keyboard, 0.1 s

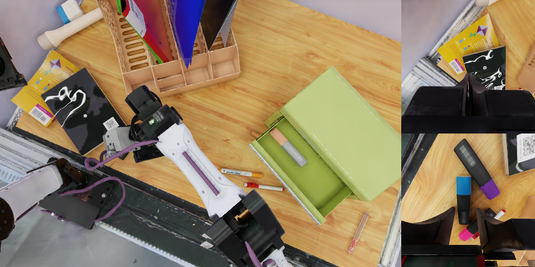R -129 729 90, -44 88 -15, -31 1 95, 48. L -436 596 231, -15 90 40, 93 0 36, 0. Camera 749, 0 99 16, 100 0 0

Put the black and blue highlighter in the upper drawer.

-
